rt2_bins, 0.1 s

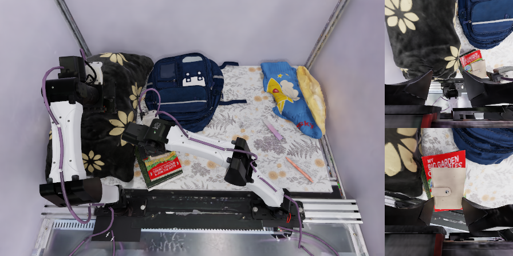R 189 157 146, 50 15 -85, 30 -95 1, 73. L 272 335 297, 56 0 -83, 0 -100 -1, 83. Camera -186 4 946, 51 2 -86, 2 -100 -2

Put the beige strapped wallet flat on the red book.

0 128 127 120 126 129 128 159 128 128 128 128 128 128 11
